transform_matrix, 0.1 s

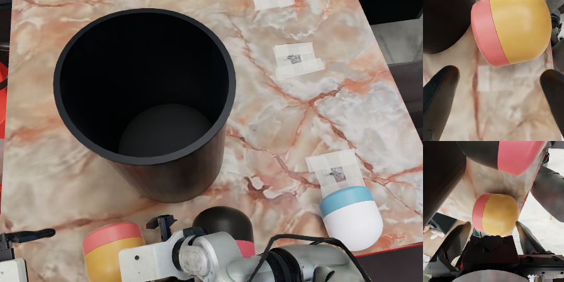R 205 39 381, 32 49 -81, -94 5 -34, 73. L 233 201 379, 19 -71 -68, -93 8 -35, 72. Camera 64 -22 1044, 42 -11 -90, -24 -97 0
right matrix: 0.130 -0.938 0.322 0.205 -0.870 0.048 0.491 0.039 -0.476 -0.343 -0.810 0.381; gripper: 0.073
left matrix: -0.305 -0.933 0.191 0.233 -0.701 0.084 -0.709 0.201 0.645 -0.350 -0.679 0.379; gripper: 0.072

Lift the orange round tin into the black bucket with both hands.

right matrix: 0.121 -0.933 0.340 0.211 -0.870 0.066 0.488 0.038 -0.478 -0.355 -0.804 0.383
left matrix: -0.291 -0.935 0.204 0.233 -0.710 0.068 -0.701 0.207 0.641 -0.348 -0.684 0.378; gripper: 0.073
